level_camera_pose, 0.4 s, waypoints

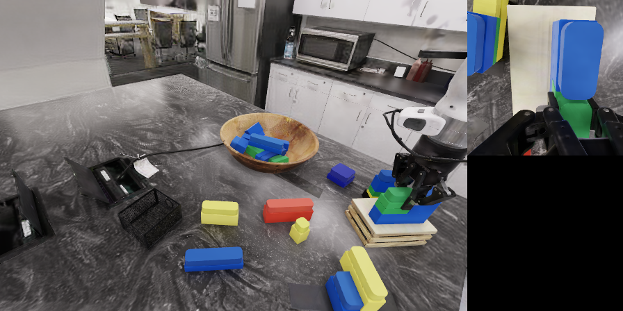R 409 366 361, -1 100 1, 7 1 -100, 32. Camera 496, 3 58 81, 100 -5 0
R602592340499600501507501400032

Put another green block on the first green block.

R602593340499600500508500400005
